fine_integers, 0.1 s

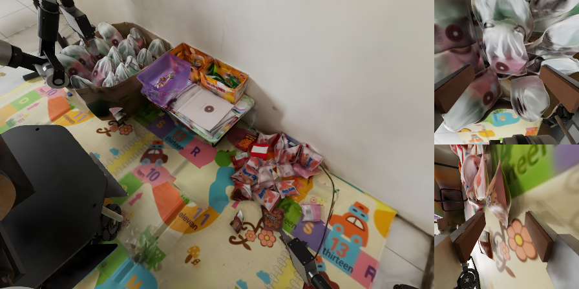R 503 -652 41, 33 76 -56, -10 -56 -82, 44. L 481 470 312, -4 -1 -100, 0 -100 1, 74. Camera 249 -546 916, 37 35 -86, 69 -72 0
50276,-65239,4109,-21557,3022,-3149,4380,48052,46991,31157,31326,36,-558,7400

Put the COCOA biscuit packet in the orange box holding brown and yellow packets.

50801,-63928,4103,-21536,3013,-3161,4156,48052,46991,31157,31326,36,-558,7400
